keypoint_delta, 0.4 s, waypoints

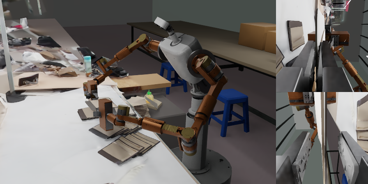R -257 648 1635, 40 6 -92, -2 100 5, 22. L -226 635 1447, -50 12 86, -2 -99 13, 1. Base. Head -8 57. Camera 862, 0 34 94, 100 0 0

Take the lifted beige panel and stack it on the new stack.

R502500494497523501498479498 L500500500500504500500496501 E500500
